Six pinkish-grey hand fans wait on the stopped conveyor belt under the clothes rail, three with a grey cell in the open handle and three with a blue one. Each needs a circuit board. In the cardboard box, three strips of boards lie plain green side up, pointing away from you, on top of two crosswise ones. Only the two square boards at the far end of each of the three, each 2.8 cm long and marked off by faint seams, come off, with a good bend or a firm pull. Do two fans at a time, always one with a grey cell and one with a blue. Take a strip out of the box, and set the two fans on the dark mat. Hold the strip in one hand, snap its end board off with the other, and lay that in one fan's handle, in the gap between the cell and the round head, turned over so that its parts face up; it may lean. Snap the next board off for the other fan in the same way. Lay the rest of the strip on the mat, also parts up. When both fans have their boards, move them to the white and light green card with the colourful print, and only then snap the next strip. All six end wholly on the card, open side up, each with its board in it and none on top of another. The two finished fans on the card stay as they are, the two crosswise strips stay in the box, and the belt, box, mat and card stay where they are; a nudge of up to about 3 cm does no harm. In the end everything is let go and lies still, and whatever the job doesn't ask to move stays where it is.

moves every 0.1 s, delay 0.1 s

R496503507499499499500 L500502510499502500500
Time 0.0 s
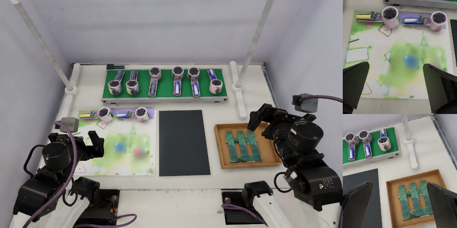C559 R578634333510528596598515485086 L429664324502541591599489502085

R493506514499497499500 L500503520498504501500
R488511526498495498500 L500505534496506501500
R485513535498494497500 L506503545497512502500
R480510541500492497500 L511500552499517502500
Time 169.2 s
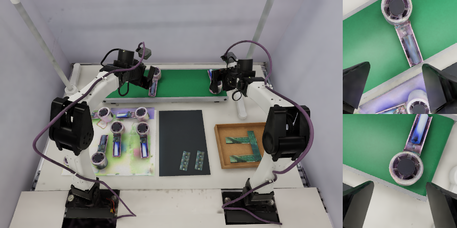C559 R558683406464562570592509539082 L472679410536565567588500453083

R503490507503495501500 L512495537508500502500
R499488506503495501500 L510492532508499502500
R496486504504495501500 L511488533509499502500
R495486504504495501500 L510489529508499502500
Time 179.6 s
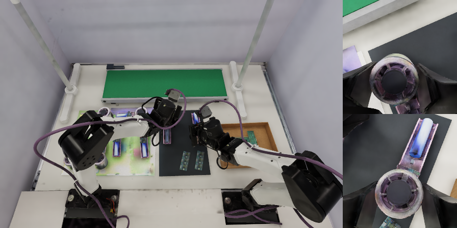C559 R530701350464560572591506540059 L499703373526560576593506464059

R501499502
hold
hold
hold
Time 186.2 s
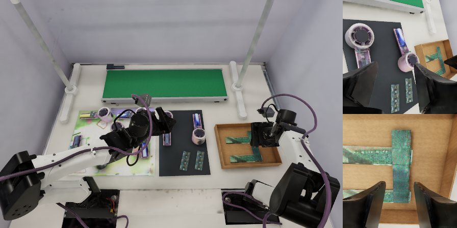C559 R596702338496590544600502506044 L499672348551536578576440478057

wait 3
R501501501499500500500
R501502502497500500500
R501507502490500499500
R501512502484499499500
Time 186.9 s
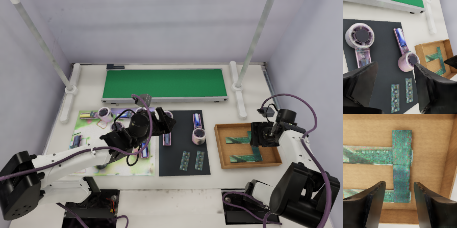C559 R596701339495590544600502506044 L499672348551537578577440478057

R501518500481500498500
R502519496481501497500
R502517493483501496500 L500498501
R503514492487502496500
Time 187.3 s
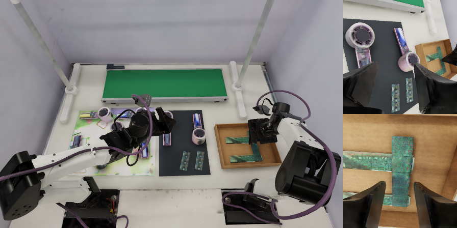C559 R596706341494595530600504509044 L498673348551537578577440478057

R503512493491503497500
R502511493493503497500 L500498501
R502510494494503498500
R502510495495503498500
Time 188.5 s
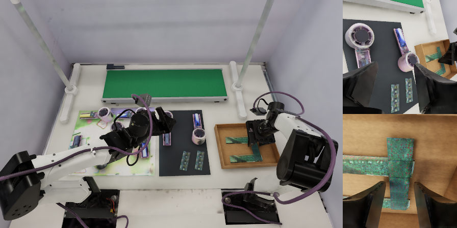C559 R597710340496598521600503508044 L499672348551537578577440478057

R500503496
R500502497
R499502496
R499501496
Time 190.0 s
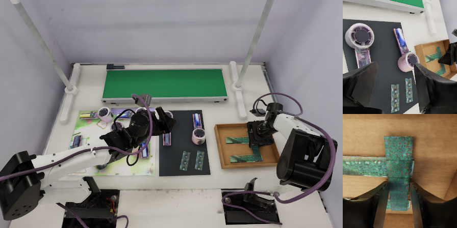C559 R597712340497598520600502506030 L499672348551537578577440478057

R500500499499500500474
R500500500499500500474
R500500500499500500474
R500492500 L502500499500500498500
R500484500 L503500498499500495500
R494472502500500504490 L506500496497499488500
R489461506502501507490 L509499494496499482500
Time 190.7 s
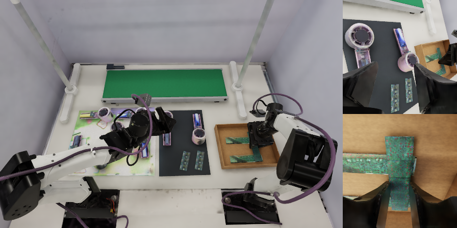C559 R596711338496599516600503506027 L499672348551536578576439478057

R477459513506502514490 L511501491494499476500
R464464514507504521490 L512506488492499473500
R453471511505505527490 L514506487491499471500
R448474510504506531490 L516503486491499469500
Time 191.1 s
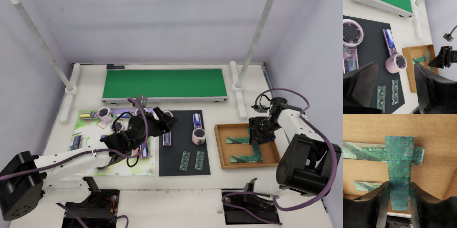C559 R590702339484597518599516504027 L501671347556528578561422484057

R445471513506506532490 L517502487491499468500
R445469516507507533490 L516504487490499469500
R444467517507507533490 L514503487491499468500
R443466518508507534490 L513501487491499468500
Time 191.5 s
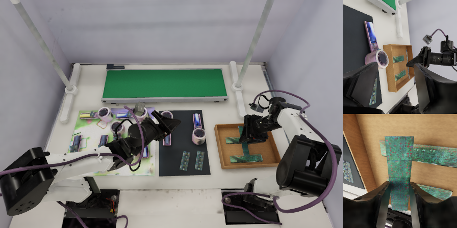C559 R577697340460589521591541498027 L506671344562518577537408492057

R443466517508506534490 L512500488492499469500
R443466517508506535490 L509498490492497470500
R444468515507506535490 L505496492494497475500
R444469514507506536490 L500497494495497480500
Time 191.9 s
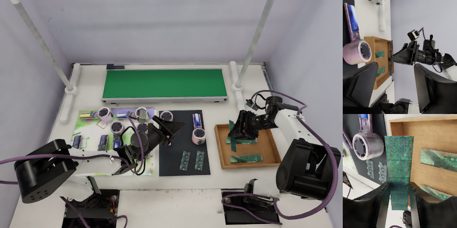C559 R565691342442577527579561495027 L511672341565509575516401498057

R445467515507506536490 L496498497497497486500
R446465516508506536490 L494501498498497492500
R447462517509506536490 L494507497498498496500
R448460518509505536490 L494511496498498499500
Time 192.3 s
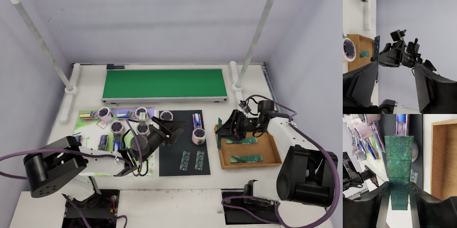C559 R551688343426558533559580490027 L512668340565501576501400500057

R449457519510505536490 L495514496
R453455520511504535490 L496514497497499502500
R464457518511503529490 L497509499
R468457516512502526490 L498502500
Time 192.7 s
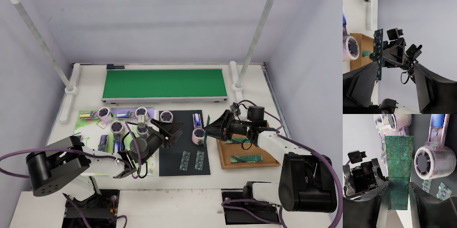C559 R537684346416535541532594487027 L511671340564502577501400502057

R471460513511501524490
R475465510510501520490
R480468509510501517490
R485471509510502514490
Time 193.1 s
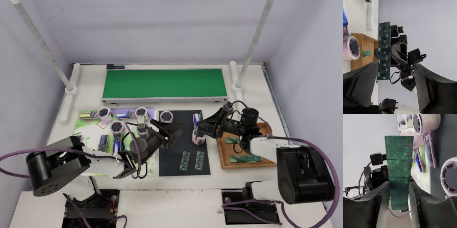C559 R529679348412518543515598489027 L510671340563502577501400503057

R490475508510502511490
R491479506509502509490
R491481505508502508490
R490483504508502508490
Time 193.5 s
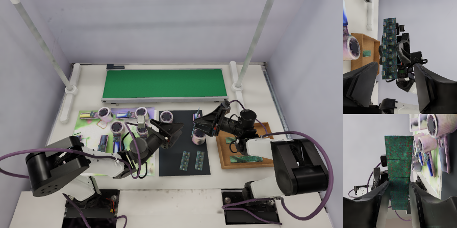C559 R526675349411510544507599492028 L510671339563502577501400503057

R490484504507502508490
R492486504507502507490
R495485504507502506490
R498486503508502505490
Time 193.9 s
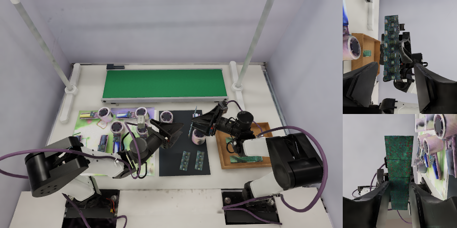C559 R523674350411506545502600492028 L510671339563503577501400503057

R499488502507501504490
R499490501506501503490
R499491501506500502490
R499491501506500502490
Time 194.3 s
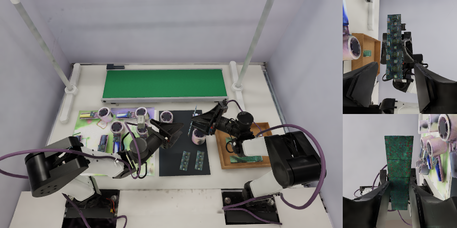C559 R523673350411503546500600493028 L510671339563503577501400503057

R499493501505500501490
R499495500504500501490
R500497500
R500498500
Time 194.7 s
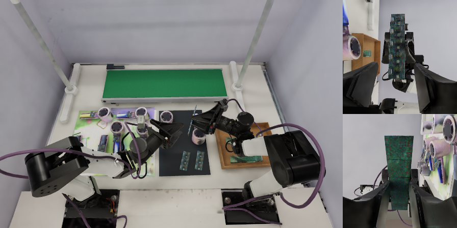C559 R523671350411500546499600498028 L510671339563503577501400503057

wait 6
L505499500
L510499500
L514498500500500499500
L518498501
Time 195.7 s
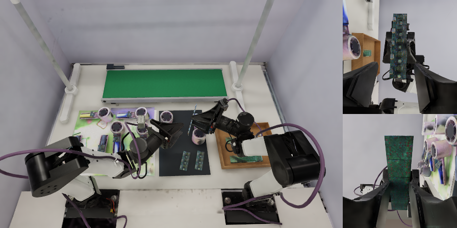C559 R523671350411499546499600499028 L511671339564503577502400503057

L518496503
L516494504500499498500
L513493503
L513494503
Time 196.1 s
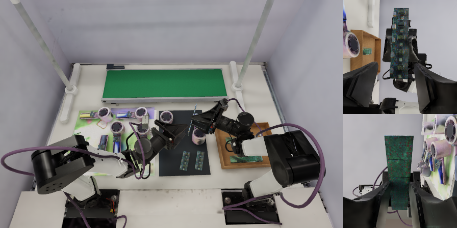C559 R523671350411500546499600499028 L514672339565504576502400503057

L514496502
L512499503
L510500503
L507500504
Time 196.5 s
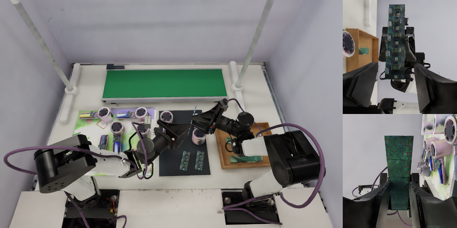C559 R523671350411500546499600498028 L517671338565503576501400503057

L506499504
L506498503
L506498503
L505499502
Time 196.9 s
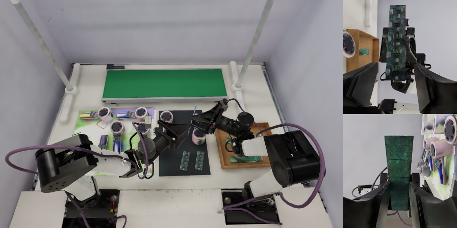C559 R523671350411500546499600498028 L517671339564503576501400502057

L503500501
hold
hold
hold
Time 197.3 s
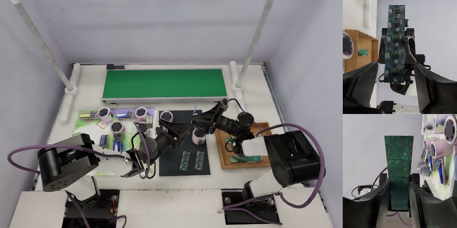C559 R523671350411500546499600498028 L518670339564503577501400503057

hold
L500500500500501499460
L500499500500501499460
L500499500500501499460
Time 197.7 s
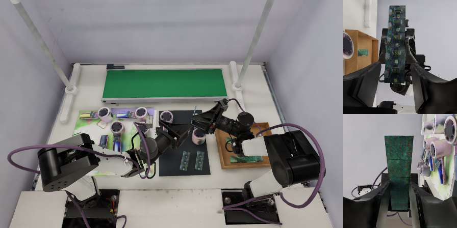C559 R523671350411500546499600498028 L518671339564504577501400504028

L500497500500501499473
L500498500500501499473
L500498500500500499473
R500500500500500500527 L500498500
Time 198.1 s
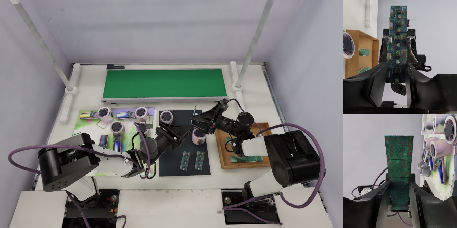C559 R523671350411500546499600498028 L518671339564504577501400504028

R500500500500500500527 L500498500
R500500500500500500526 L500498500
L500498500
L500498500
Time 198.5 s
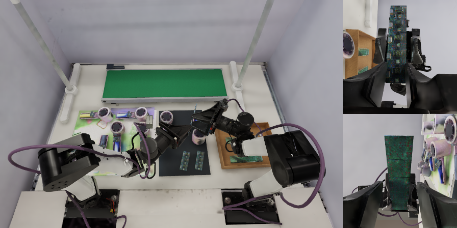C559 R523671350411500546499600498053 L518671339564504577501400504028

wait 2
R507499499
R513499497
R521500494500500495500 L499500498502500504490
R526499491500500491500 L499502497503500508490
R520498490500499484500 L497507495506499516490
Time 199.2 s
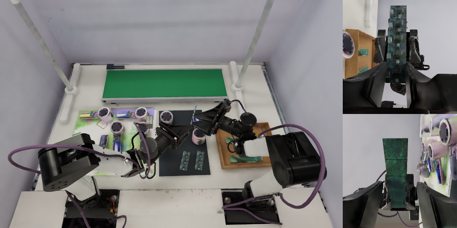C559 R529671351414503550501600496053 L518671339564504577502400504028

R513502490499498478500 L496510493508498522490
R504508494495497473500 L495513493510497527490
R502510498493499470500 L494517494510496531490
R500514498492500469500 L492521495510495533490
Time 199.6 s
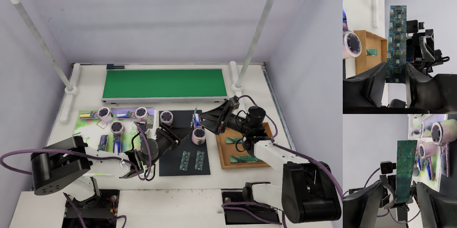C559 R532668351416519551521598499053 L518672336563509577518402496028

R499516496491501468500 L490523495510495535490
R498515496492502467500 L488525496511494535490
R498510498493503467500 L487525496511494536490
R496506500495503467500 L487524497511494535490
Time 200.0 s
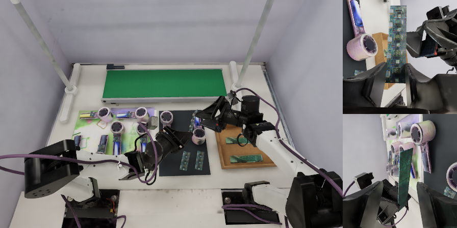C559 R530670351424542550544589492053 L518675334559516579541409489028

R497506502495504467500 L486522497511494535490
R496509504495505467500 L485520497511494535490
R496510504495505467500 L484521497511493535490
R496510505496505467500 L483522497511493536490
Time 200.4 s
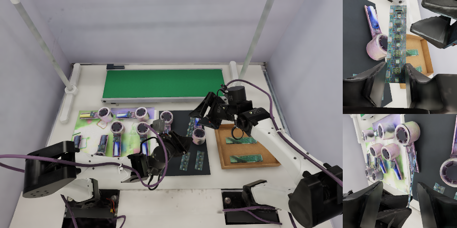C559 R525670351440564548568572489053 L518679332552523582563425481028

R496509506497506467500 L482524498512493537490
R497510507497506467500 L481527498512493538490
R498510507497506467500 L480527498512493538490
R500512507497507467500 L480525497511493538490
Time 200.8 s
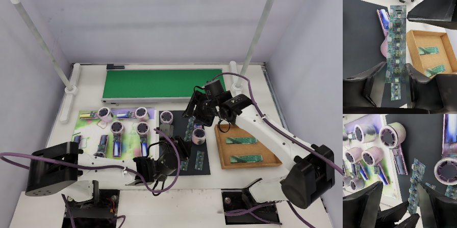C559 R520673353462580546586549486053 L517682329543527586581446476028

R501512506498507469500 L480522498511493536490
R506509503499507476500 L480518500509494529490
R508507502499507480500 L479517501509494526490
R509504502500506483500 L479515501508494524490
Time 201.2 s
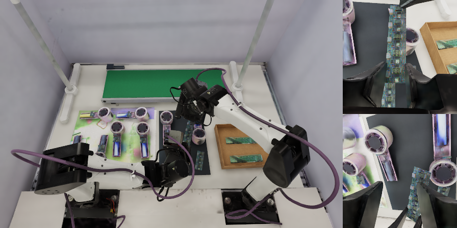C559 R517678354487589544596522483053 L516687328534529590592471475028

R505502503500506484500 L483512500507495522490
R502503502500504485500 L485511500507495521490
R504502501500504488500 L484509501506496518490
R505502502500504488500 L484510501506495518490
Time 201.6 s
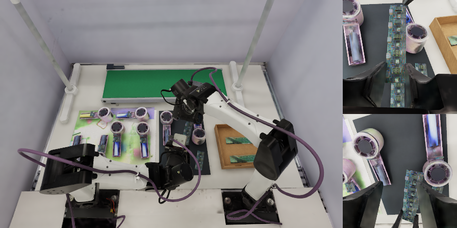C559 R516680355498590543598511481053 L515689327529529591595482475028

R504501502500505488500 L484510500506496519490
R503499502501504490500 L485508500506496516490
R503498501501503493500 L485507501505496514490
R506496499501503495500 L485506502505496511490
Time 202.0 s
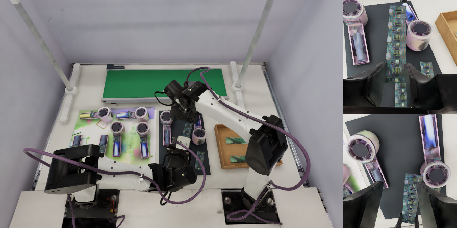C559 R516682356506590543598503480053 L515690326526529592596491475028

R506494500501503497500 L486505502504496510490
R505494501501503497500 L487505502504497509490
R504494501501502498500 L488504502504497509490
R503494501501502498500 L489504501503498508490
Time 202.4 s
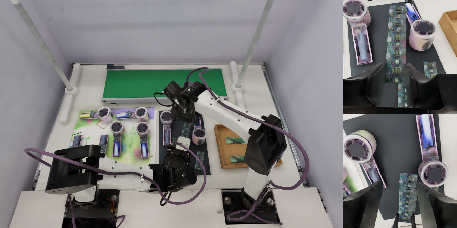C559 R517682356508590543598501479053 L513690327524528593597494476028

R502497500 L491503501502498506490
L494502500501499503490
L497501500
R500502499
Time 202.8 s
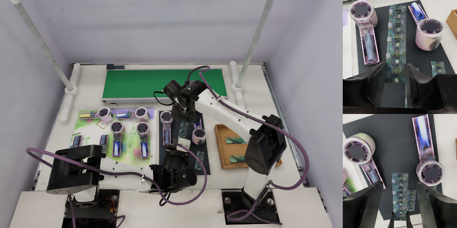C559 R517681356511590543597499477053 L511691327521527594598501478028

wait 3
R498506500
R498511500
R498516500499499501500
R499520499
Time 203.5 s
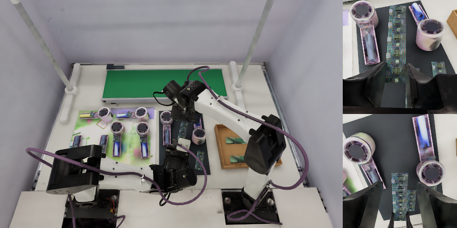C559 R517681356510589544597500478053 L511691327521527594598501478028

R500521498
R500519499
R499517499498498501500
R499517499
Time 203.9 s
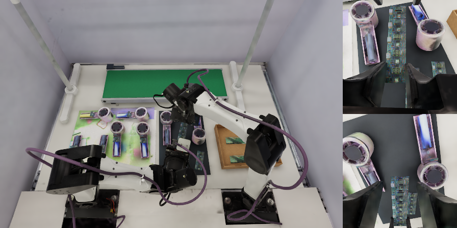C559 R517685356510589543597500478053 L511691327521527594598501478028

R499518498
R500517498
R500514497
R500511497
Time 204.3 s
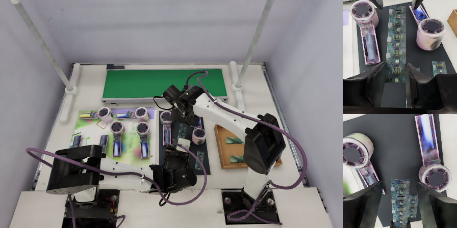C559 R517687356510589544597500478053 L511691327521527594598501478028

R500509497
R501509497
R501509496
R501508496
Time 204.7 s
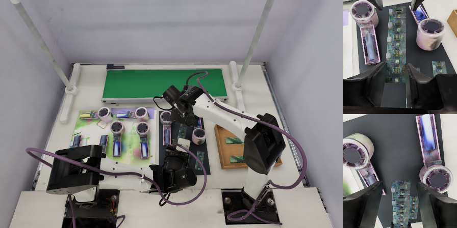C559 R517688356510589544597500478053 L511691327521527594598501478028

R500505497
R499502499
hold
hold
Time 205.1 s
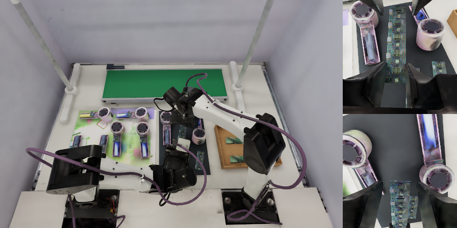C559 R516690355509590542598500479053 L511691327521527594598501478028

hold
hold
hold
R501500500500501500460
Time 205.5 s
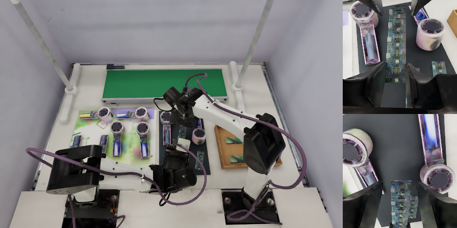C559 R516690355508590542598500480053 L511691327521527594598501478028

R501500500500501500460
R501500500500501500460
R500500500500501500474
R500499500500501501474
